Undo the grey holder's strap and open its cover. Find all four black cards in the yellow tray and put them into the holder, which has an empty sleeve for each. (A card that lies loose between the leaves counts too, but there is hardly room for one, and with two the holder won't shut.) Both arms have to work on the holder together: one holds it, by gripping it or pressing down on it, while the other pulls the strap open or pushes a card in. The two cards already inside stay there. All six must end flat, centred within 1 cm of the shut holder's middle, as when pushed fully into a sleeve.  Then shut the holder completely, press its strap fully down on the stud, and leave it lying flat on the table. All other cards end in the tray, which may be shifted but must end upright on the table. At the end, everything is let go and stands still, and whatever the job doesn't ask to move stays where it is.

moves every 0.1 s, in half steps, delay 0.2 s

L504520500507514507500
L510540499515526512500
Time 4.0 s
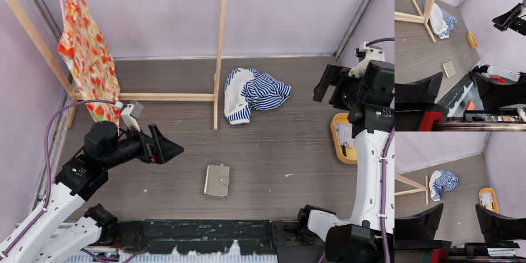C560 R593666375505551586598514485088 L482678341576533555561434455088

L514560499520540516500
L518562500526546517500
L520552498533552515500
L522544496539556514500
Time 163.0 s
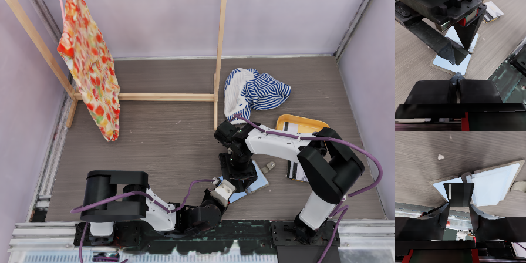C560 R530736331493599493599508514053 L522737322562543565574495433000

R508502501 L482528496499502514500
L482530496498502516500
L480530496498502516500
L482530496498502516500
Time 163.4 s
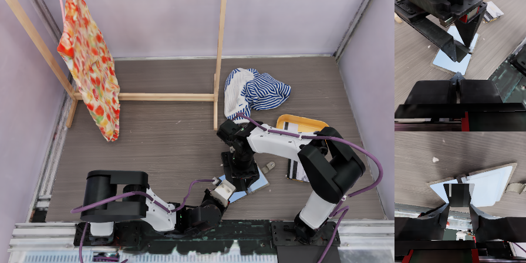C560 R531736332493599493599508514053 L522737322562543565574495433000

L482528496499502514500
L482528496499502514500
L482528496499502514500
L482530496498502516500
L482530496498502516500
L482530496498502516500
L482528496499502514500
L482528496497502514500
R504500500500500500506 L482528496497502514500
R506500501500500500506 L482530496498502516500
R502494500507492487509 L482528496498502516500
R500490500513484473505 L482528496499502514500
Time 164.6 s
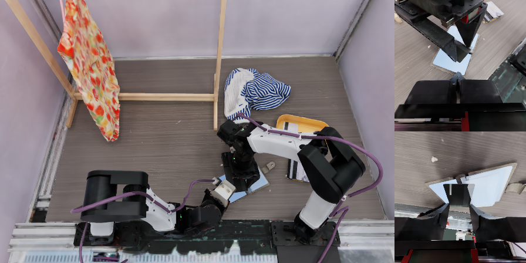C560 R532736332493599492599508514056 L522737322562543566574495433000

R496488502518476460507 L482528496499502514500
R496486504521472452505 L482528496499502514500
R489494507521468456500 L482528496497502514500
R491502505518466460500 L482528496497502514500
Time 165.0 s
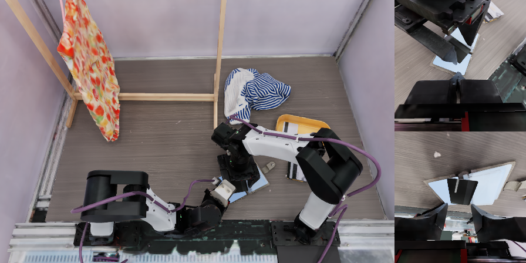C560 R531736331505600498597496525066 L522737322562542566574495433000

R495508506516468465500 L482528496499502514500
R493512507513472473500 L482528496499502514500
R493506511510480481500 L482528496499502514500
R491502509507488491500 L482528496497502514500
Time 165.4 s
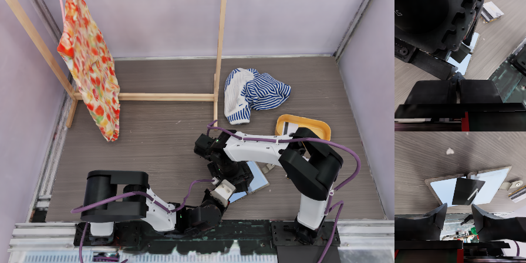C560 R530737330520598506590479538066 L522737322562542566574495433000

R485500505505492494500 L482528496497502514500
R486498503502494498500 L482528496497504514500
R496498504 L482528496497502514500
R507498507 L482528496497502514500
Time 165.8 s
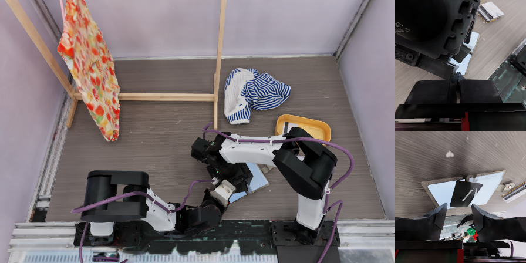C560 R531738331525596510587474541066 L522737322562542566574496433000

R519498510 L482528496497502514500
R529500513 L482528496497502514500
R534498518 L482526496497502514500
R536496524 L482526496497504514500
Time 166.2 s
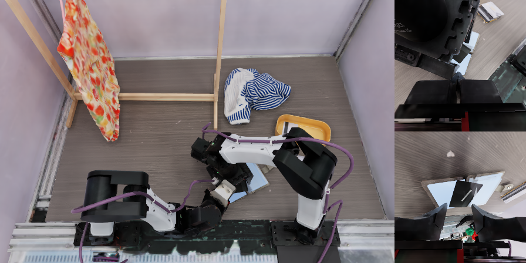C560 R532738331525596510586473544066 L522737322562542566574496433000

R533492535 L482528496497504514500
R528490541 L482528496497504514500
R521490534 L482526496497502514500
R515488532506498501500 L482526496497502514500
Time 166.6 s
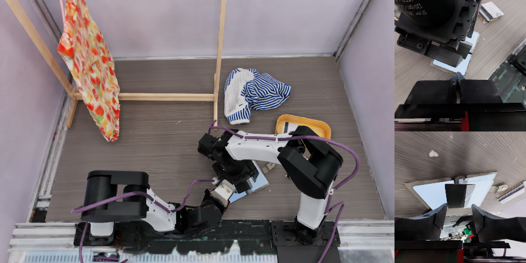C560 R537738334526596509586473543066 L522737322562542566574496433000

R511488529506498501500 L482526496497502514500
R509488529506498503500 L482528496497504514500
R509486531508500503500 L482528496497504514500
R507486531508500503500 L482528496497504514500
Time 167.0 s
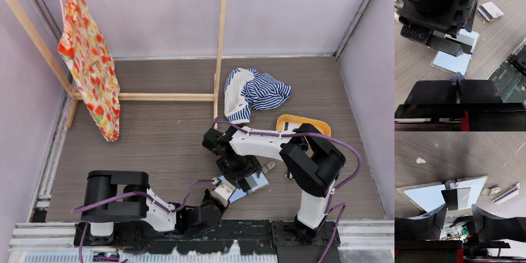C560 R540737337526596508586473544066 L522737322562542566574496433000

R505486531508500503500 L482526496497502514500
R505484531508500503500 L482526496497502514500
R503484530508500505500 L482526496497502514500
R497484526510498505500 L482528496497504514500
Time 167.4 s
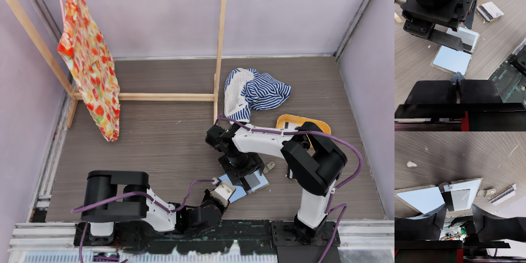C560 R542737339527596507586473544066 L522737322562542566574496433000

R496486524510498505500 L482528496497504514500
R492486521510500505500 L482528496497504514500
R492486521510500505500 L482526496497502514500
R492488519510500505500 L482526496497502514500
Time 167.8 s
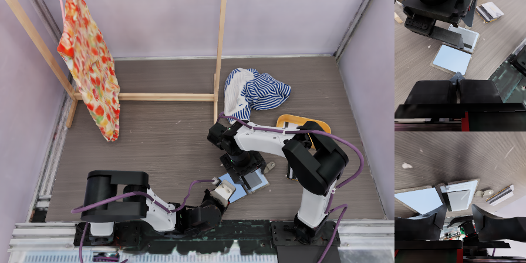C560 R543737340527596507585473545066 L522737322562542566574496433000

R492488519510500505500 L482528496497502514500
R492488519510502503500 L482528496497502514500
R494490518508502503500 L482528496497504514500
R497494514 L482528496497504514500
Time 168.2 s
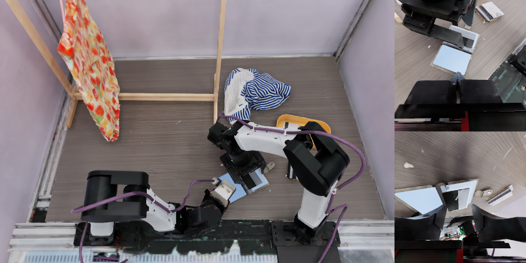C560 R543736340526596508585473545066 L522737322562542566574496433000

R497496510 L482528496497504514500
R499498506 L482526496497502514500
R498498504 L482526496497502514500
L482528496497502514500
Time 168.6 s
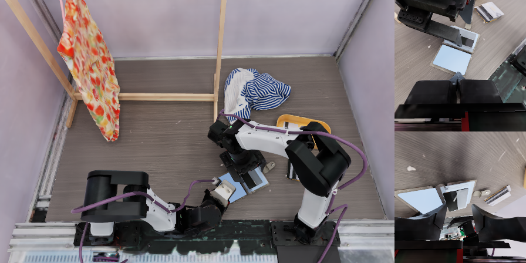C560 R543735342525596510586473544066 L522737322562542566574496433000

L482528496497504514500
R488492495 L482528496497504514500
R477486490 L482528496497504514500
R475476485498500504479 L482526496497502514500
R478470480493500507479 L482526496497502514500
R499480470482500518483 L482526498499502514500
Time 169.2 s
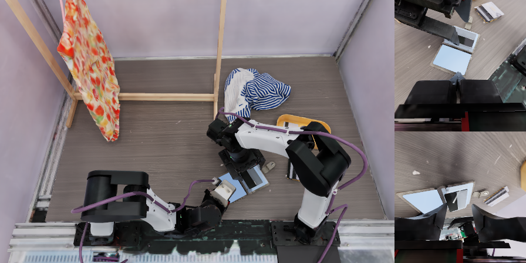C560 R541734344524596513586473542064 L522737322562542566574496433000

R511490467473500531500 L482526498499502514500
R519500468466498541500 L482526498499502514500
R528514465461496546500 L482526498499502514500
R520522460459492550500 L482526498499502514500
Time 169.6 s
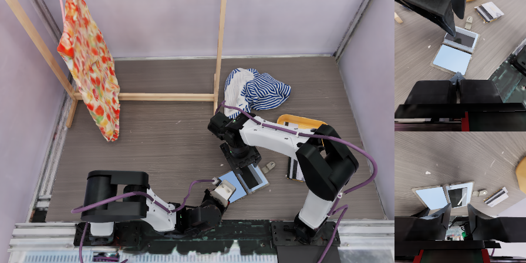C560 R540729345515598513589481541045 L522737322562542566574496433000

R510526459458488554500 L482526498499502514500
R504522462460486556494 L482526498497502514500
R500518464462486560494 L482526498499502514500
R498516462462486562493 L482526498499502514500
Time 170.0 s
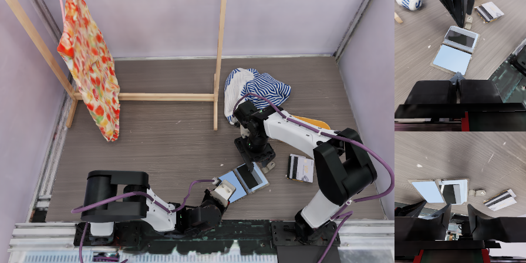C560 R547729345496600501592504539044 L522737322562542566574496433000

R496514461464486563500 L482526498499502514500
R488514459469486549500 L482526498497502514500
R481518452472486535500 L482526498497502514500
R473516447475486526500 L482526498499502514500
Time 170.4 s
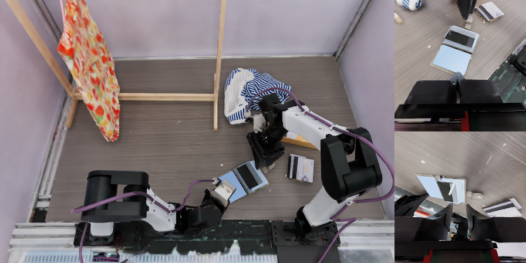C560 R551729348471595492587530538036 L522737322562542566574496433000

R475516447476490520500 L482526498499502514500
R477516447476492516500 L482526498499502514500
R479524450475494514500 L482526498499502514500
R482528456479496512500 L482526498499502514500
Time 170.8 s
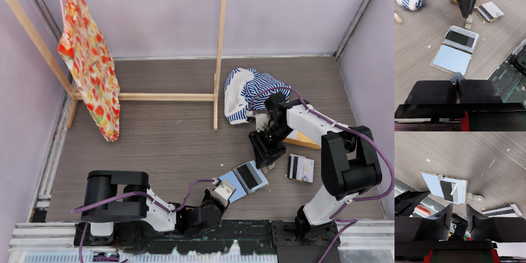C560 R550729347466594490584535542036 L522737322562542566574496433000

R483524470485498511500 L482526498497502514500
R484514482493500509500 L482526498497502514500
R481512488495500508500 L482526498499502514500
R477516490497500508500 L482526498499502514500
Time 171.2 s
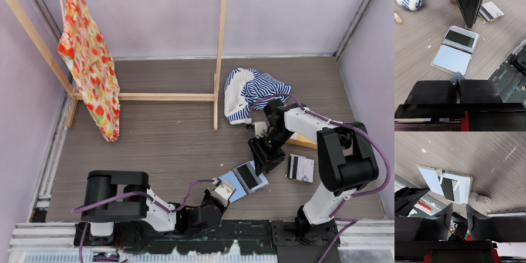C560 R550733342465592482583540539036 L522737322562542566574496433000

R477514490495500508500 L482526498499502514500
R479510490495500508500 L482526498499502514500
R481506492495502508500 L482526498499502514500
R483504492495502508500 L482526498499502514500
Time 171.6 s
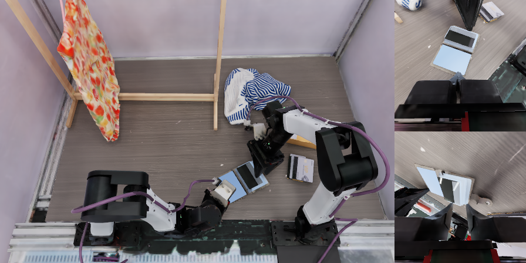C560 R550734341465592481582540540036 L522737322562542566574496433000

R483502492495502508500 L482526498497502514500
R483502490495502508500 L482526498499502514500
R485502490495502506500 L482526498499502514500
R491502493496502504500 L482526498499502514500
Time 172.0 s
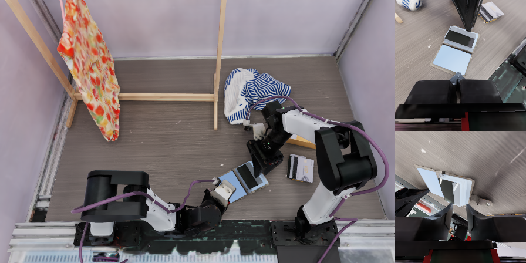C560 R549735341463591481582541540036 L522737322562542566574496433000

R494500497 L482526498499502514500
L482526498497502514500
L482526498499502514500
L482526498499502514500
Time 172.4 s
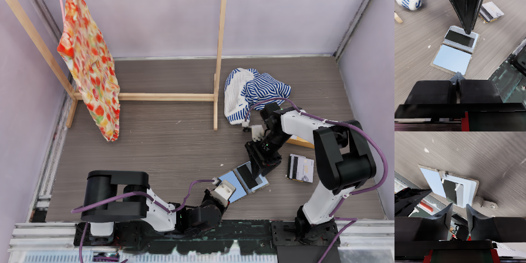C560 R547735340461590479581544539036 L522737322562542566574496433000

L482526498499502514500
L482526498497502514500
R498500500 L482526498497502514500
R492500497502496500500 L482526498499502514500
R488500495 L482526498499502514500
R487500493 L482526498499502514500
R489500493 L482526498497502514500
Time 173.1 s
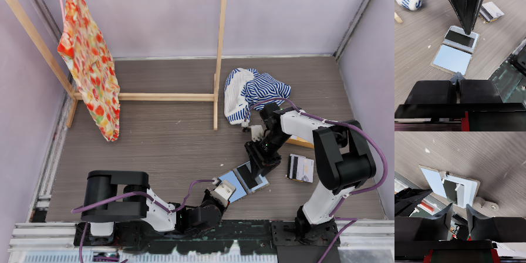C560 R546735340462590479581544540036 L522737322562542566574496433000

R489500493 L482526498499502514500
R489500493 L482526498499502514500
R489500493 L482526498499502514500
R489494493 L482526498497502514500
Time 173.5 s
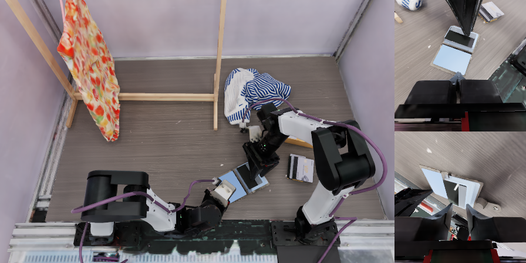C560 R546735340463590479581543540036 L522737322562542566574496433000

R487490493 L482526498499502514500
R485482490 L482526496499502514500
R483476490 L482526498499502514500
R483476490 L482526498497502514500
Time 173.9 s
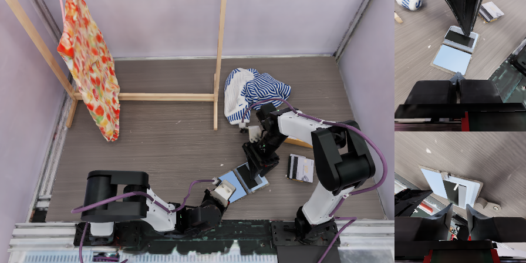C560 R546735340464591480582542540036 L522737322562542566574496433000

R482476494499500506500 L482526498497502514500
R482478494499500508500 L482526498497502514500
R482478494499500508500 L482526498499502514500
R482478494499500508500 L482526498499502514500
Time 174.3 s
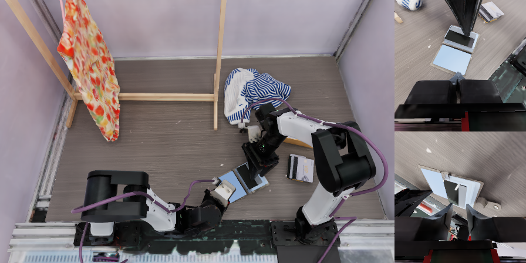C560 R546735340465592480582540541036 L522737322562542566574496433000

R484478494499500508500 L482526498499502514500
R484480494497500508500 L482526498499502514500
R484484494497500508500 L482526498497502514500
R486490497495500506500 L482526498497502514500
R488494497497502506500 L482526498497502514500
R488494497497502506500 L482526496499502514500
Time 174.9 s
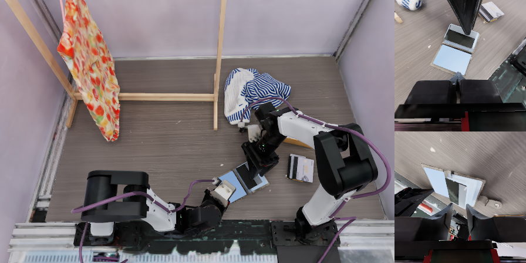C560 R545733339465592481582540542036 L522737322562542566574496433000

R490498497497500508500 L482526498499502514500
R490498497497500506500 L482526498499502514500
R490498497497500506500 L482526498499502514500
R490498499497500506500 L482526498499502514500
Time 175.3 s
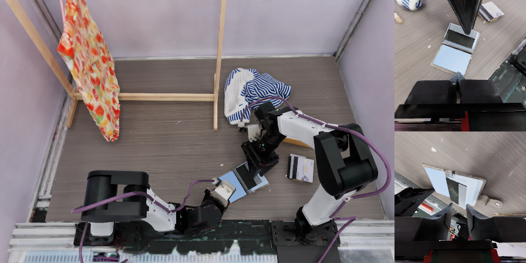C560 R545732339465592481582540541036 L522737322562542566574496433000

R490498497497500506500 L482526498497502514500
R490498497497500506500 L482526498497502514500
R490500499497500506500 L482526498499502514500
R492500499499500506500 L482526496499502514500
R492500499499500506500 L482526498499502514500
R492500499499500506500 L482526498497502514500
R483486492499500506500 L482526498497502514500
R475472485499500506500 L482526496497502514500
R460468480499500506500 L482526498499502514500
R446470474497500506500 L482526498499502514500
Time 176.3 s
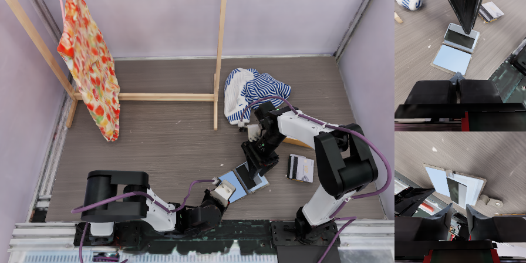C560 R545732339464591481582541541037 L522737322562542566574496433000

R434488475496502504500 L482526498499502514500
R428508477494502503500 L482526498499502514500
R429526487494504501500 L482526496497502514500
R449542505501504494500 L482526496497502514500
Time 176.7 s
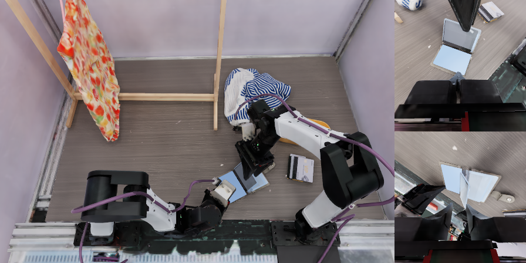C560 R534723334460589479579546542036 L522737322562542566574496433000

R473544525507508487500 L482526496497502514500
R494538538514508485500 L482526498499502514500
R498536542518506486500 L482526498499502514500
R499534546520504486500 L482526498499502514500
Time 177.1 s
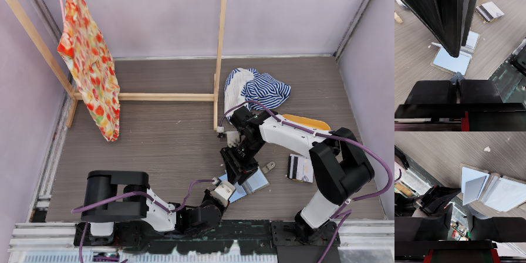C560 R525725329457586471577551538036 L522737322562542566574496433000

R497534548522504486500 L482526496499502514500
R497534548522502486500 L482526498497502514500
R497534548522502486500 L482526498497502514500
R499534548522502486500 L482526498499502514500
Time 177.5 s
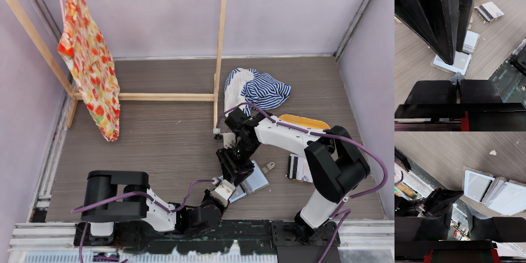C560 R522726328457586471578551537036 L522737322562542566574496433000

R499534548522502486500 L482526496499502514500
R505532549522504486500 L482526498499502514500
R511530549522504486500 L482526498497502514500
R515528550523502488500 L482526498497502514500
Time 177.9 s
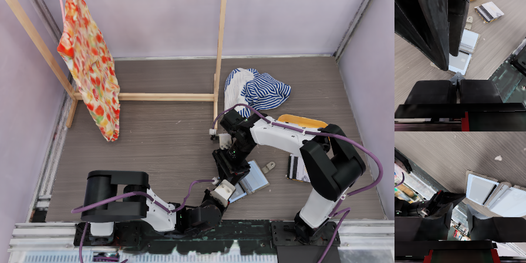C560 R519727328457586470578551537036 L522737322562542566574496433000

R517528550523502488500 L482526496499502514500
R517528550523502486500 L482526496499502514500
R519528548522502486500 L482526498499502514500
R519526546522502486500 L482526498499502514500
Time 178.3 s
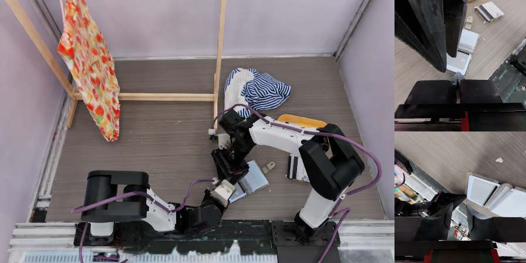C560 R519727329457585471578552537036 L522737322562542566574496433000

R520524538520502486500 L482526496499502514500
R521518530515500487500 L482526496497502514500
R520514524513500489500 L482526496497502514500
R517510516509500491500 L482526498499502514500
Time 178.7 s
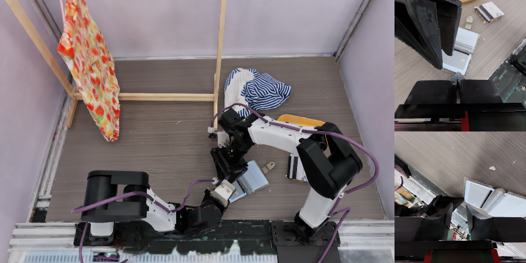C560 R519729332458587475578549539036 L522737322562542566574496433000

R511508507505500492500 L482526498499502514500
R506504501 L482526496499502514500
L482526496497502514500
L482526496497502514500
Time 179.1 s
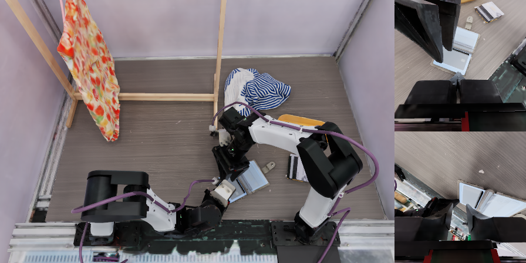C560 R521731334462590479580543541036 L522737322562542566574496433000

R498498496 L482526496499502514500
R498498496 L482526498499502514500
R498498496 L482526498499502514500
R500498496 L482526496499502514500
R500498496 L482526496497502514500
R500498496 L482526496497502514500
R500498496 L484526496499502514500
R500498496 L482526498499502514500
R550490503499516490511 L482526498499502514500
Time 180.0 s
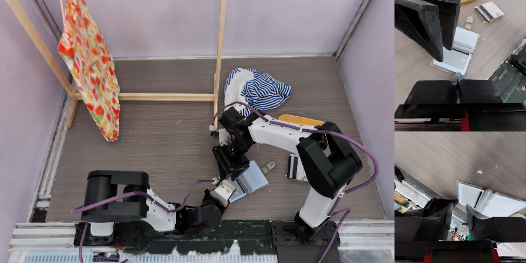C560 R521731335463591480581543541036 L522737322562542566574496433000

R597482514502534482511 L482526496499502514500
R643476520503548472519 L482526496497502514500
R669474517506554464511 L482526496497502514500
R674484505504552460513 L482526496499502514500
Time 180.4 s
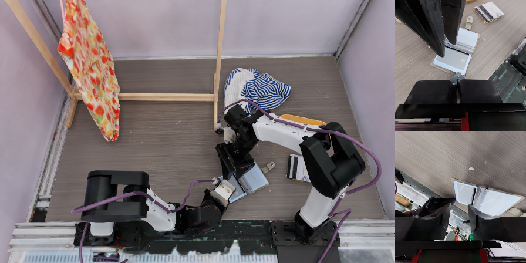C560 R527729338463591483585540534048 L522737322562542566574496433000

R675498496498550458507 L482526496499502514500
R678512492496548459505 L482526496499502514500
R678520492496544461500 L482526496499502514500
R676526494498540462500 L482526496499502514500
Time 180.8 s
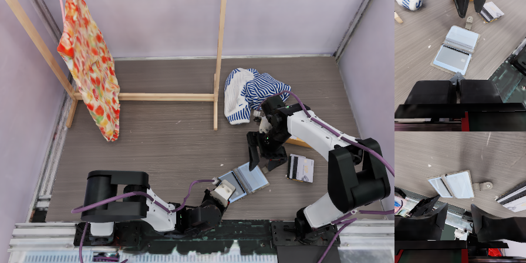C560 R554725343475597497597525504063 L522737322562542566574496433000

R671526495500538462500 L482526496499502514500
R647538493499530466500 L482526498499502514500
R624550490499524472500 L482526498499502514500
R576546488496510480500 L482526496499502514500
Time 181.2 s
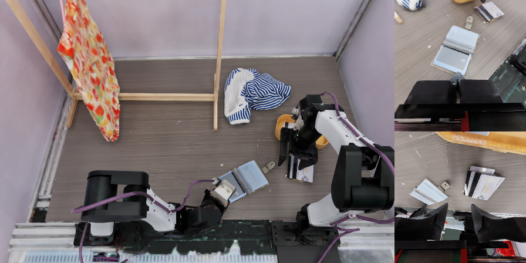C560 R576727346487599501597513481063 L522737322562542566574496433000

R541538490497502486500 L482526496497502514500
R519522492499496490500 L482526496497502514500
R511516489499496492500 L482526496497502514500
R509516487499498492500 L482526496499502514500
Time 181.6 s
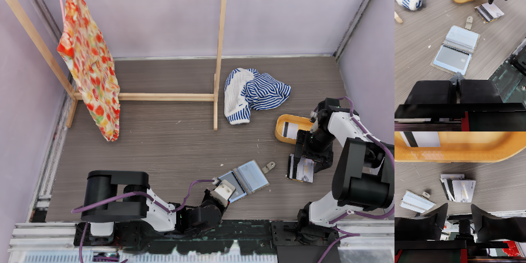C560 R588731346495600502596505473063 L522737322562542566574496433000

R508516485497498494500 L482526496499502514500
R505512486499498494500 L482526496499502514500
R505504494 L482526498499502514500
L482526498499502514500
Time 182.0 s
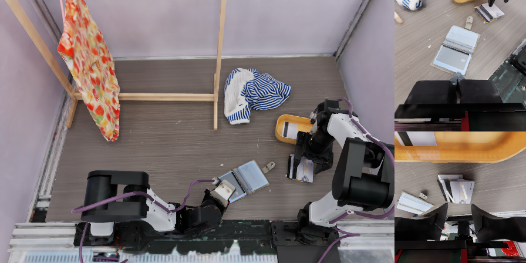C560 R588733344497600500596503474063 L522737322562542566574496433000

L482526496499502514500
R500496502 L482526496497502514500
L484526496497502514500
L482526496497502514500
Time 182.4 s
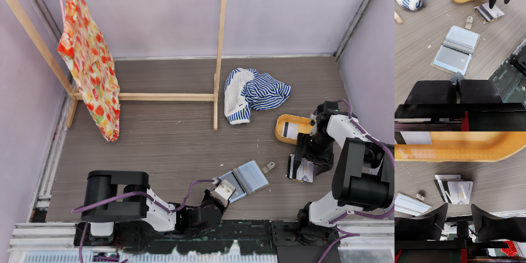C560 R589733344498600500597502474063 L522737322562542566574496433000

L482526496499502514500
L482526496499502514500
L482526496499502514500
L482526496499502514500
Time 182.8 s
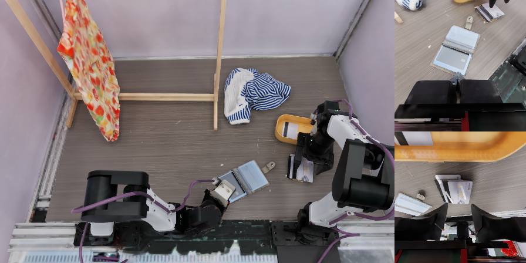C560 R589733344499600501597502474063 L522737322562542566574496433000

R500508500 L482526496499502514500
R502516502 L482526496499502514500
R502520504 L482526496499502514500
R503524506500498502500 L484526496499502514500
R503522506 L482526496497502514500
R504526504 L482526496497502514500
R502526504 L484526496499502514500
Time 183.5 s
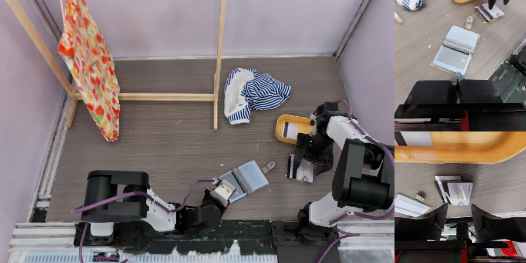C560 R589734345499600502597502475063 L522737322562542566574496433000

R502524502 L482526496499502514500
R500518502 L482526496499502514500
R502514502 L482526496499502514500
R500510502 L482526496499502514500
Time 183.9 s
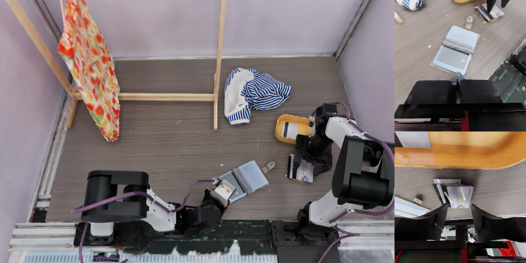C560 R589737345499600502597502476063 L522737323562542566574496433000

R500510500 L482526496497502514500
R500510500 L482526496497502514500
R500508500 L482526496499502514500
R500506500 L482526496499502514500
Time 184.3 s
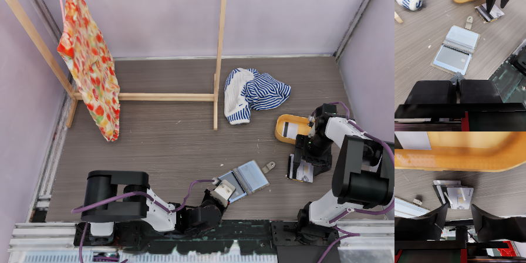C560 R589737345499600502597502476063 L522737323562542566574496433000

L482526496499502514500
L484526496499502514500
L482526496499502514500
L482526496497502514500
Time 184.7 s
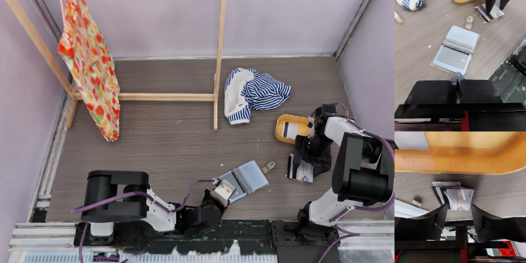C560 R589738345499600501597502476063 L522737323562542566574496433000

L482526496497502514500
L482526496499502514500
L482526496499502514500
L484526496499502514500
R500498500500500502500 L482526496499502514500
R500496500499500506500 L482526496497502514500
L482526496497502514500
L484526496499502514500
